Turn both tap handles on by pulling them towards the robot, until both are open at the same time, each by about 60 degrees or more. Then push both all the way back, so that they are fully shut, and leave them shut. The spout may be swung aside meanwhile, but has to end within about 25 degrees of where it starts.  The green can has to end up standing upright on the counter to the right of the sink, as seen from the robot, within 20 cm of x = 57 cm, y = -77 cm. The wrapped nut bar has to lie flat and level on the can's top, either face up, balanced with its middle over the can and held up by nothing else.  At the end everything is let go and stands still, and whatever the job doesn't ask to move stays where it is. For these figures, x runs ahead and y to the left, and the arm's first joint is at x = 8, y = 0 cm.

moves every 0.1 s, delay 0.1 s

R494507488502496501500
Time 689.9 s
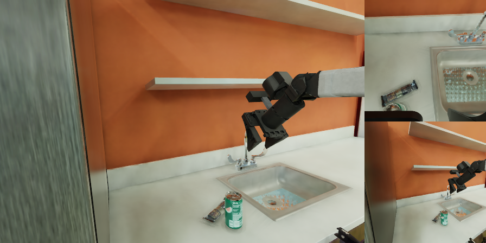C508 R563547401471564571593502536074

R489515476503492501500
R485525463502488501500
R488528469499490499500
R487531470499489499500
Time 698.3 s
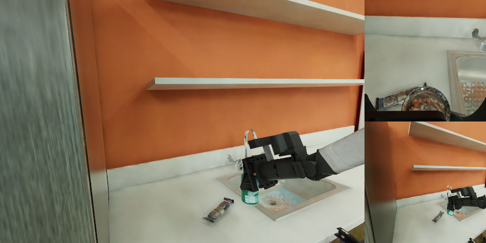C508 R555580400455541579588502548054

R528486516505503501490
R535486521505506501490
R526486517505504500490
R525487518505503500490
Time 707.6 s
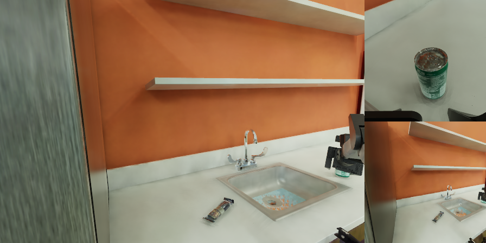C508 R686598460551540576579514440074

R457477517514503515493
R464472515514503513500
R462469516514503514500
R459470517514503516500
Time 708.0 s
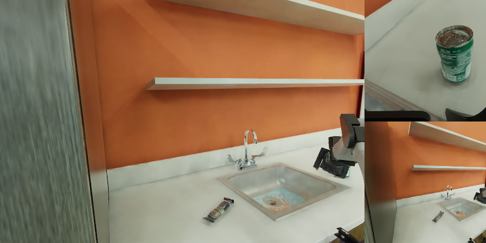C508 R674600464546542578573531440067

R464471515513503514500
R460473517513503515494
R458474517513504516494
R463474514512504515500
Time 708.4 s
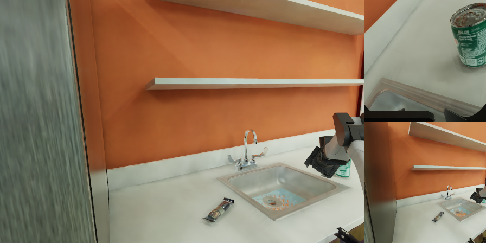C508 R663599468542542580565548441061

R460473515512503516500
R459472516513504517500
R464471515512504515500
R461472515512504516495
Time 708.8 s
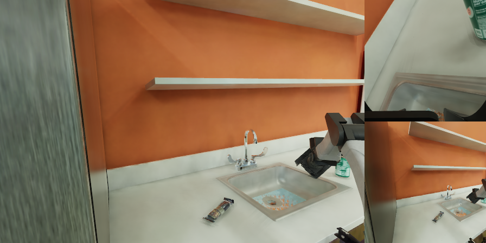C508 R651600472538543582553562443060

R459472516513504517495
R464473513512504515500
R461474514511503517500
R459476515511504518500
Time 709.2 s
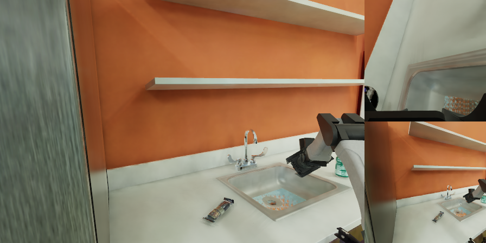C508 R640599477535542584539575446054

R464476513510503516500
R461479514510503517495
R459482514509504519495
R463484513508504517500
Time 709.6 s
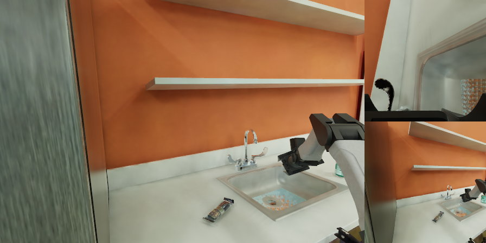C508 R629596481531541586524584451050

R460486514508504518500
R459488515508504520500
R465490514507504518500
R471493525509503516496
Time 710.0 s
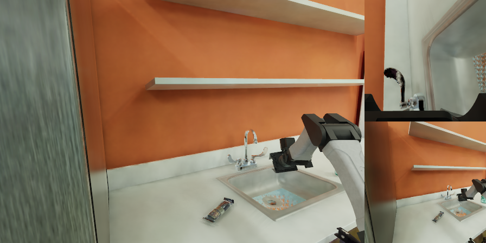C508 R616594484527541587507590456049

R478494534510503513500
R482495536510502511500
R487493524507501507500
R492491521507501504500
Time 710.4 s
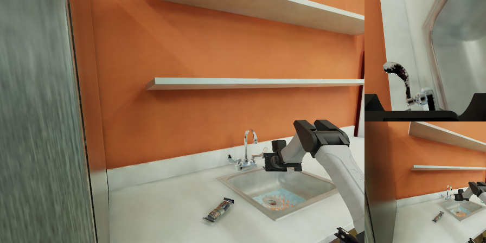C508 R610596493524537589494593463044

R497489522507500501500
R499490523507500500500
R498493519505500500500
R498495516504499500500
